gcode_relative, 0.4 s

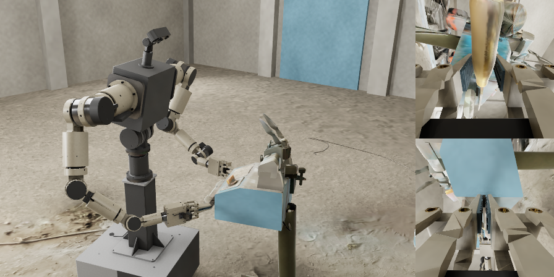R 433 -282 767, 70 72 0, 0 0 -100, 4. L 442 85 764, 87 -48 9, 0 18 98, 26. Camera 983 -1730 1634, -33 88 -34, 94 35 0

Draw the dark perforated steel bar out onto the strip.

T1 G91 G1 X-0.3 Y-16.0 Z0.1 A0.0 B0.0 C0.0 S0.0
T2 G91 G1 X0.0 Y0.0 Z0.0 A0.0 B0.0 C0.0 S0.0
